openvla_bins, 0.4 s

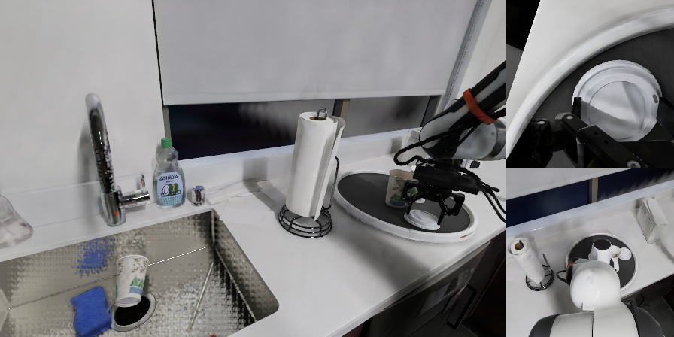R 510 147 733, -5 92 39, -79 -27 55, 70. Camera 450, 5 -91 -40

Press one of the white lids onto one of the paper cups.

130 71 114 128 128 128 94
